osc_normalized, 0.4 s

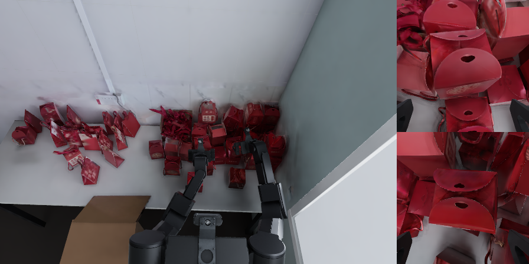R 611 -211 222, 51 33 -79, 36 -92 -15, 99. L 576 16 209, 77 -5 -64, 1 -100 9, 99. Camera -113 43 1385, 57 0 -82, 3 -100 2

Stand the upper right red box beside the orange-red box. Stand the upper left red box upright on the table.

[0.042, 0.000, -0.062, 0.006, 0.006, -0.016, -1.00, 0.085, -0.010, -0.041, 0.003, 0.000, 0.014, -1.00]
